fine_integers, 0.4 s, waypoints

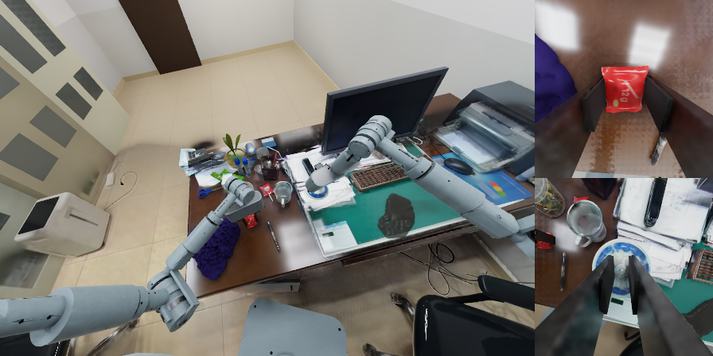R 661 -27 185, 27 22 -94, 64 -77 0, 17. L 556 249 -5, 1 -1 -100, 59 -80 1, 46. Base. Head 14 54. Camera 261 12 777, 56 22 -80, 21 -97 -12
66128,-2662,18549,-28088,-10121,-4975,1653,55610,24926,-456,29745,9781,75,4598,0,0,0,2482,9477

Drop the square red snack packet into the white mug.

66129,-2671,18551,-28093,-10137,-4966,1029,55352,25053,-87,29788,9789,0,4141,0,-1,1,2465,9453
